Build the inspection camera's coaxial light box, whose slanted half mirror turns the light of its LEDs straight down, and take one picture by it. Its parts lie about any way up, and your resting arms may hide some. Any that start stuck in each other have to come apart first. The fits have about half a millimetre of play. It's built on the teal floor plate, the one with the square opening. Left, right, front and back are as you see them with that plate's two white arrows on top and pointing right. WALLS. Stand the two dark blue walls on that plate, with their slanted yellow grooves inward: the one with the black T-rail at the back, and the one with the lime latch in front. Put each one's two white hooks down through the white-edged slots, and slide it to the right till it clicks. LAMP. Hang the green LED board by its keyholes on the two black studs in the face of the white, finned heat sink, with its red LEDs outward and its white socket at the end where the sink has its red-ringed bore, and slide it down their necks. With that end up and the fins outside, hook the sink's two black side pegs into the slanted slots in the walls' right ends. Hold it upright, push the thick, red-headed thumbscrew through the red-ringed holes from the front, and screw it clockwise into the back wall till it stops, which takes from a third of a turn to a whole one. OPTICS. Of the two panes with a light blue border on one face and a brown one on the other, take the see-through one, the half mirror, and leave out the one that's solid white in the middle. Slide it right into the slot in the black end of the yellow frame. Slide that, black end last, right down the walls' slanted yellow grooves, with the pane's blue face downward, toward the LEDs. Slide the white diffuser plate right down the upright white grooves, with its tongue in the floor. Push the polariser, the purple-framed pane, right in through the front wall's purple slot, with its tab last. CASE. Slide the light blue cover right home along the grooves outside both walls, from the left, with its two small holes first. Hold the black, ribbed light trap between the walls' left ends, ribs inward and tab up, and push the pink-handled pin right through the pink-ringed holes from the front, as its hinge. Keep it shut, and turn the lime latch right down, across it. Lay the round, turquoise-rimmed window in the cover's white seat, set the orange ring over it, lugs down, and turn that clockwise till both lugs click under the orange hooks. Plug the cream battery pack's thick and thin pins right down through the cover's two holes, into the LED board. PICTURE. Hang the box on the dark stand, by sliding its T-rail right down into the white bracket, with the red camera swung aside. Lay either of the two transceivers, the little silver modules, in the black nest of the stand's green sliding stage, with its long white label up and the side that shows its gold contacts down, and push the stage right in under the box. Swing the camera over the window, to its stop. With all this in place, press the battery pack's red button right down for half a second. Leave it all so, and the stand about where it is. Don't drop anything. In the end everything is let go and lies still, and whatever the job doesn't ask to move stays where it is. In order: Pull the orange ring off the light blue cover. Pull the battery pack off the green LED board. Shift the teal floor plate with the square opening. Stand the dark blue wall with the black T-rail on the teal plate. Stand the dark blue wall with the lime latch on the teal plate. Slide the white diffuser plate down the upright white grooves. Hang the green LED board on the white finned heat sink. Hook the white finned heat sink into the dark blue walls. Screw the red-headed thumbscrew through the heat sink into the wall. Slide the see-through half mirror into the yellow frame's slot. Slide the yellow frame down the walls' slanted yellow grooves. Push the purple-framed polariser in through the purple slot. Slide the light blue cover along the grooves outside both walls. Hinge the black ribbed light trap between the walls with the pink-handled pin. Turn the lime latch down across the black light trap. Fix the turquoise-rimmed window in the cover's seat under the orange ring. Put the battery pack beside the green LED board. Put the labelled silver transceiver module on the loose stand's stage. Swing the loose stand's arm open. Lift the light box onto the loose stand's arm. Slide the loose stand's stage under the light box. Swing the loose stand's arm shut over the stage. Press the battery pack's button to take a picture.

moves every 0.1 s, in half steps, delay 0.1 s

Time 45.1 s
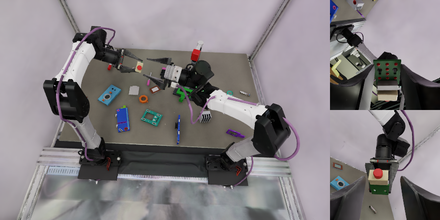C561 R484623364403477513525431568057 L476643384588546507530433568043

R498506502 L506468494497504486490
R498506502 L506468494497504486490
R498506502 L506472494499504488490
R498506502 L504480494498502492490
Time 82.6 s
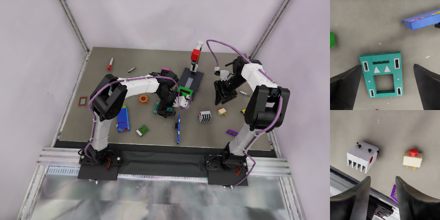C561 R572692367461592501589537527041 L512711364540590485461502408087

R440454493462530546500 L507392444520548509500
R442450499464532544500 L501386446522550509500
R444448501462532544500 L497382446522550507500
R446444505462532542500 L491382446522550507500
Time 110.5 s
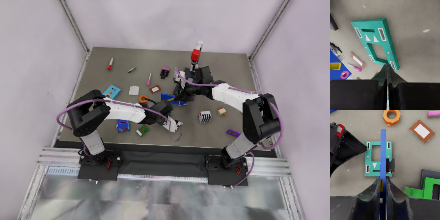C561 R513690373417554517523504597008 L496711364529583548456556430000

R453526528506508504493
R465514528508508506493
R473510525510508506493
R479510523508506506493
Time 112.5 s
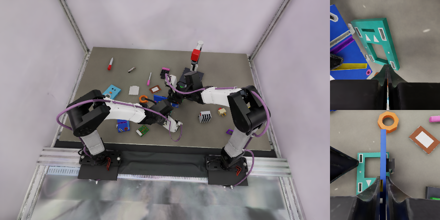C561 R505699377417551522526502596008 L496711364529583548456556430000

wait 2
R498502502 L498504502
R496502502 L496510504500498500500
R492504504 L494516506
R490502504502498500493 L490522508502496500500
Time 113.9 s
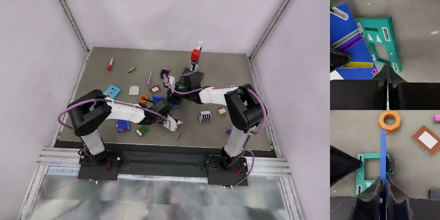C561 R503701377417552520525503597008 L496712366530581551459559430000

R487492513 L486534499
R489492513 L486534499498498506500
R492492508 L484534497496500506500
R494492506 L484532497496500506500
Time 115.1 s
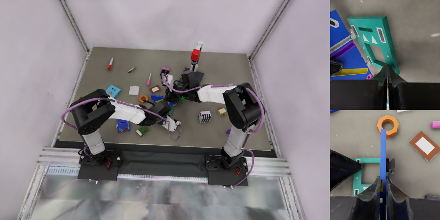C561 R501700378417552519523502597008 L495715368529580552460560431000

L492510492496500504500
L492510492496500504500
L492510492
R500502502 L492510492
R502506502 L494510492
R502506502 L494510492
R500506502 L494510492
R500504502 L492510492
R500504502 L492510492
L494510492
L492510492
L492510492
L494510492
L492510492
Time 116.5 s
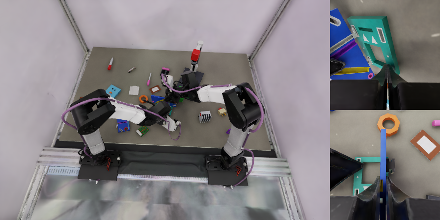C561 R501701378417553519523502597008 L495715368529580552460560431000

L494510492
L492510492
L492510492
L492510492
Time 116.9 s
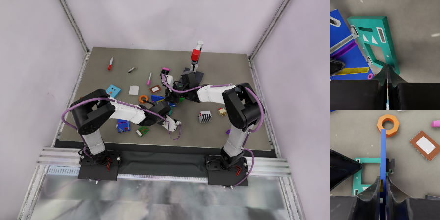C561 R501701378417552519523501597008 L495715368529580552460560431000

L494510492
L494510492
L492510492
R504508500500500500493 L492510492
R506512500 L492510492
R506512500 L492510492
R506512498 L492510492
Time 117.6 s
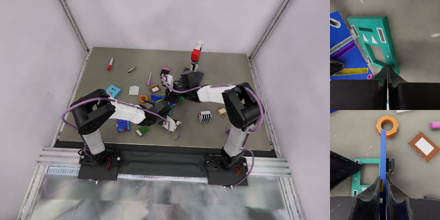C561 R501701379417552520523501597008 L495715368529580552460560431000

R506510494 L492510492
R506510494 L492510492
R506510492 L492510492
R506510492 L492510492
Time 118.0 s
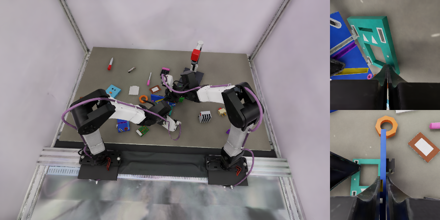C561 R501701379417551520523500597008 L495715368529580552460560431000

R506508492 L494510492
R504508494 L494510492
R504508492 L492510492
R506508492 L492510492
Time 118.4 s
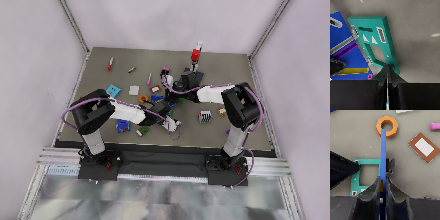C561 R501701379416551520523500597008 L495715368529580552460560431000

R506508494 L494510492
R506508494 L492510492
R506508494 L494510492
R506508494 L492510492
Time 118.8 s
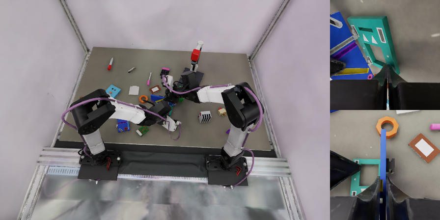C561 R501701379416550520522499598008 L495715368529580552460560431000

R506508494 L492510492
R506508494 L492510492
R504508494 L492510492
R504506492 L494510492
R504506492 L494510492
R504506490 L492510492
R504506490 L494510492
R504506490 L492510492
R502506492496502496493 L492510492
R502506492496502496493 L492510492
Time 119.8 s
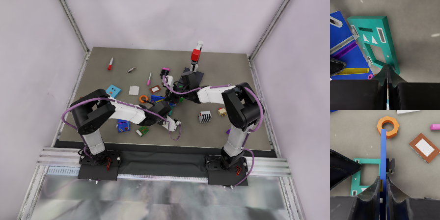C561 R501701378416550520522499598008 L495715368529580552460560431000

R504506494496502496493 L494510492
R506506496496504496493 L494510492
R504506496 L494510492
R504504498 L492510492
L492510492
L494510492
L492510492
L492510492
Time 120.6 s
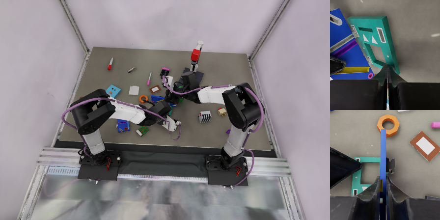C561 R502701378416551520523500597008 L495715368529580552460560431000

L494510492
L492510492496500504500
L492510492496500504500
R498498500 L492510492496500504500
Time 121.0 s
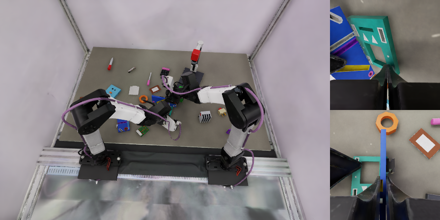C561 R502702378417552521525500597008 L495715368529580553460560431000

R498496500 L492510492496500504500
R498498500 L492510492496500504500
R498500498 L492510492496500504500
R498504498500498500493 L492510492496500504500
R498508498498498498493 L492510492496500504500
R498512498 L492510492496500504500
R498514498498500496493 L492510492496500504500
R498516500 L492510492496500504500
R498518500498500494493 L492510492496500504500
R498520500498500492493 L492510492496500504500
R498520500498500494493 L492508492496500504500
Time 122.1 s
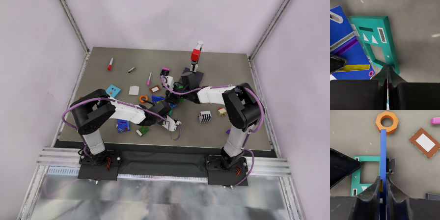C561 R502702378418553521525500597008 L495715368529580553460560431000

R498518500498500494493 L492510492496500504500
R502516500 L492510492496500504500
R506516500 L492510492496500504500
R508516500 L492510492496500504500
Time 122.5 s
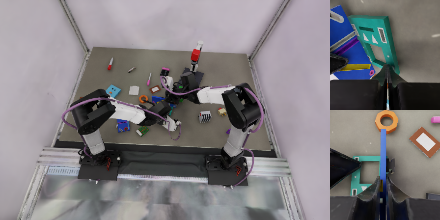C561 R502703378418554522525499597008 L495715368529580553460560431000

R512516497 L492510492496500504500
R514516497 L492510492496500504500
R516516493 L492510492496500504500
R518516491 L492510492496500504500
R522516491 L492510492496500504500
R520516491 L492510492496500504500
R520516491 L492510492496500504500
R520516491496498496493 L492510492494500504500
R518516491496498496493 L492510492494500504500
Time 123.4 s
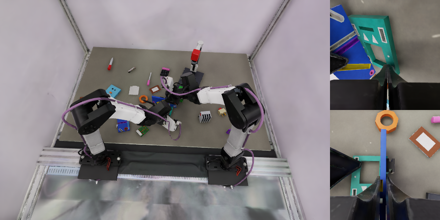C561 R502703378418554522525499597008 L495715368529580553460560431000

R518516491496498496493 L492510492494500504500
R518516491496498496493 L492508492496500504500
R510510494 L492508492496500504500
R504508496 L492508492496500504500
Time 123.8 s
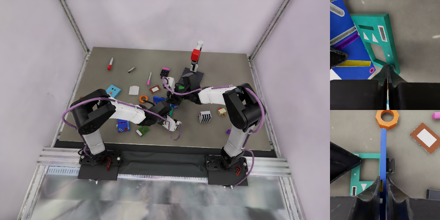C561 R504704377418554521525500597008 L495715368530580553460560431000

R504508496 L490510492494500504500
R502508496 L490508492496500504500
R502508496 L492508492
R502508496 L492508492
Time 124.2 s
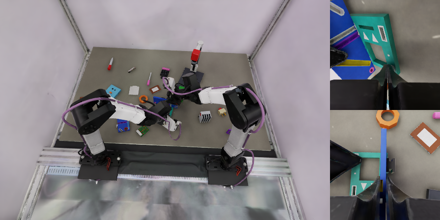C561 R504704377418554521524500597008 L495715368530580553460560431000

R502508498 L492508492
R502508498 L492508492
R502508498 L492508492
R502508498 L492508494
R502508498 L492508492
R502508498 L492508492
R502508498 L492508492
R502508498 L492508494
R500510498496500494493 L492510492
R498512500496500492493 L492512492
R498512500496502490493 L492512492
R496514502493502488493 L492512494
R496514502496502490493 L492512492
R496512504496502492493 L492512492
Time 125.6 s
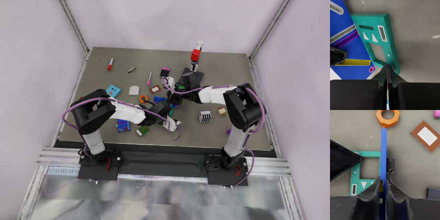C561 R505704377420556520524501597008 L495715368530580553460560431000

R498512502498502494493 L492512492
R502512502498502494493 L492512492
R504512502498502494493 L492512492
R508512500498502494493 L492512492
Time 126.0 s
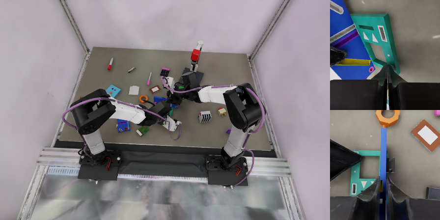C561 R505704377420557520524500597008 L495715368530580553460560431000

R510512498 L492512492
R510512496 L492512492
R510512496 L492512492
R510512494 L492512492
R510512494 L492512492
R510514496498500494493 L492512492
R510512496 L492512492
R510512496498502494493 L492512492
R510512496498502494493 L492512492
R510514496498502494493 L492512492
R510512496496502494493 L492512492
R510512496496502494493 L492512492
R510512496496502494493 L492512492
R510512496498502494493 L492512492
R510512496498502494493 L492512492
R510512496496502494520 L492512492
R510512496496502494520 L492512492
R508512496496502496518 L492512492
R485482521510500508500 L492512492
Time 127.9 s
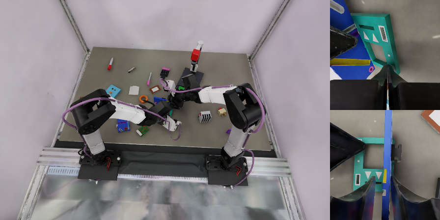C561 R510710373426566515526507596027 L495715368530580553460560431000

R473468529517498513500 L492512492
R471468529517498513500 L492512492
R473468531517500513500 L492512492
R475468531517500513500 L492512492
